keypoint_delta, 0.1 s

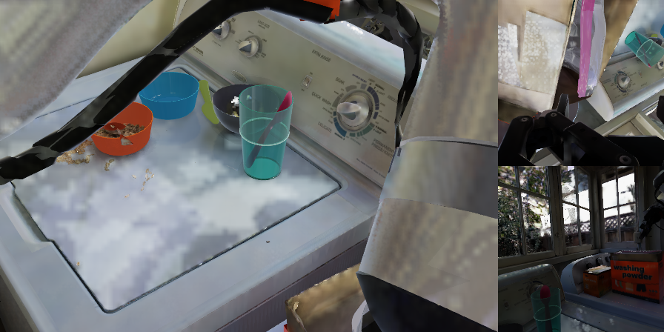R 164 348 320, -3 69 72, -63 -58 52, 84. Camera 658, 0 62 79, 100 0 0

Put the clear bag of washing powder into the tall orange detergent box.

R501499501498496503503502498
